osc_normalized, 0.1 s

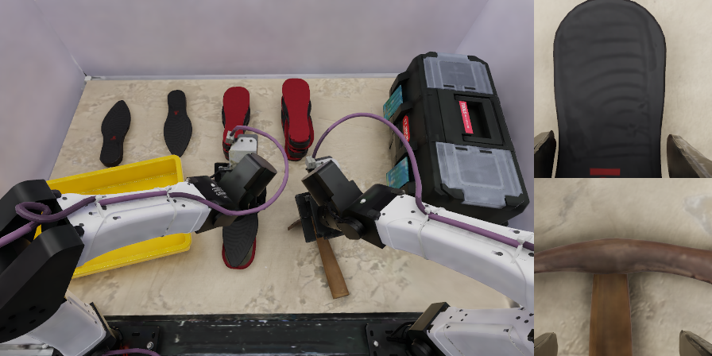R 234 -138 48, 43 9 -90, 24 -97 2, 65. L 318 46 53, 69 -3 -72, -5 -100 0, 57. Camera 0 -7 694, 49 -1 -87, -1 -100 0

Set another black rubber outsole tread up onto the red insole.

[0.000, -0.001, -0.024, -0.006, -0.006, 0.000, -0.45, 0.000, 0.000, -0.011, 0.000, 0.000, 0.000, 0.62]
